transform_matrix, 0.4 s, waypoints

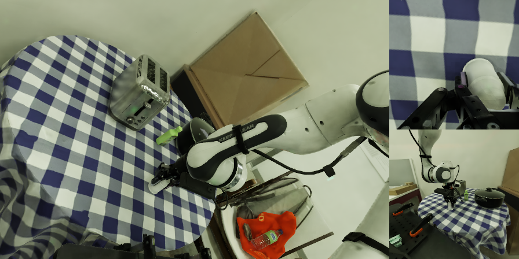R 441 -49 31, 0 0 -100, 6 100 0, 42. Camera 3 500 601, 64 -63 -44, -16 -67 73
matrix: -0.998 0.062 0.001 0.441 0.062 0.998 0.000 -0.049 -0.001 0.000 -1.000 0.031; gripper: 0.042

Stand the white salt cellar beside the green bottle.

matrix: -0.998 0.061 0.002 0.441 0.061 0.998 0.000 -0.049 -0.002 0.001 -1.000 0.072; gripper: 0.001
